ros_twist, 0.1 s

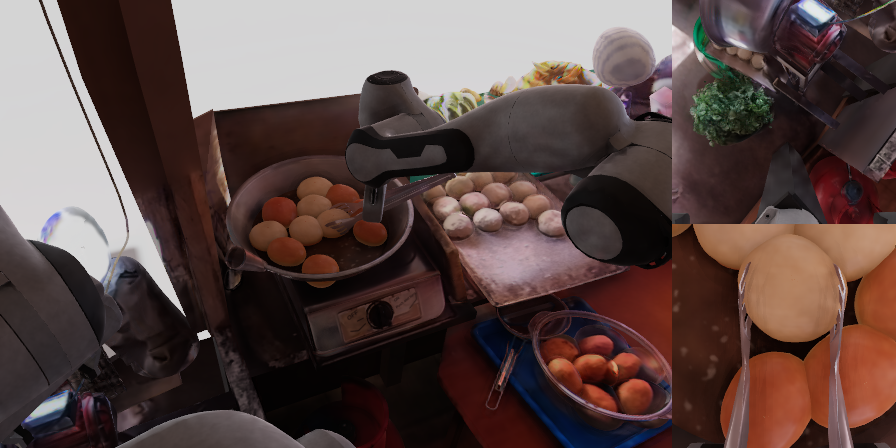R 618 25 222, 1 2 -100, 94 -34 0, 49. L 154 512 408, 0 -1 -100, 75 -66 0, 78. Camera -242 279 983, 72 -15 -67, -20 -98 0

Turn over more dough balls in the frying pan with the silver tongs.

right_twist: {linear: {x: 0.007, y: 0.031, z: 0.155}, angular: {x: -0.43, y: 0.17, z: 0.03}}
right_gripper: {position: 0.047}
left_twist: {linear: {x: 0.000, y: 0.000, z: 0.000}, angular: {x: 0.00, y: 0.00, z: 0.00}}
left_gripper: {position: 0.078}
